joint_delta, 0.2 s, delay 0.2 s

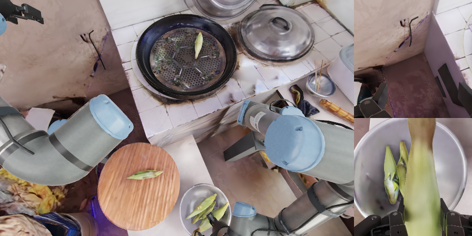R joints 70 -123 -117 -39 79 39, -390 -137 234, 21 12 -97, 83 50 24, 42. L joints -46 -53 -111 -84 70 41, 373 525 748, 50 0 -87, -3 -100 -2, 88. Camera -230 20 1221, 36 -2 -93, -7 -100 0

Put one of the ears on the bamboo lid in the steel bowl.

R500335520644500500459
